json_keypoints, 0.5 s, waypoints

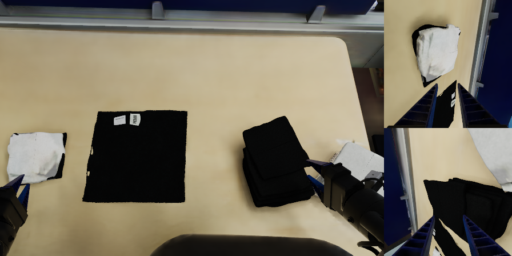R 365 -295 143, 72 26 -65, -61 -21 -76, 49. L 313 490 98, 85 15 -50, 49 9 87, 37. Camera 137 14 889, 41 2 -91, 4 -100 0
{"right": {"points": [279.1, -325.3, 220.6, 386.6, -287.4, 169.4, 344.2, -301.9, 116.6]}, "left": {"points": [210.9, 471.7, 158.0, 327.3, 492.3, 122.7, 299.2, 487.4, 73.2]}}

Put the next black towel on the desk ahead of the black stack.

{"right": {"points": [297.1, -352.1, 191.2, 404.0, -311.0, 141.0, 361.8, -327.5, 87.1]}, "left": {"points": [210.8, 471.7, 158.0, 327.4, 492.3, 123.1, 298.8, 487.3, 72.8]}}
